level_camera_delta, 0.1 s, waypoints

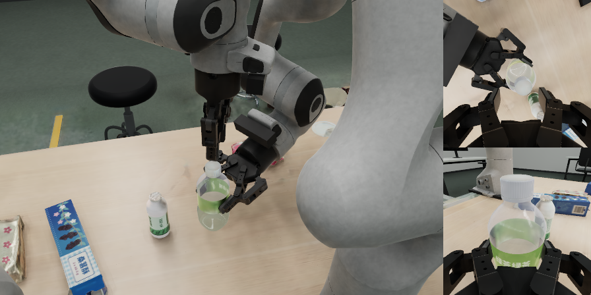R -16 557 548, -68 33 -65, -69 0 72, 58. L -10 426 556, -3 100 -4, -20 -5 -98, 52. Camera 629, 0 62 79, 100 0 0

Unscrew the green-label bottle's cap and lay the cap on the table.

R501500497501499499461 L501502498505510497501
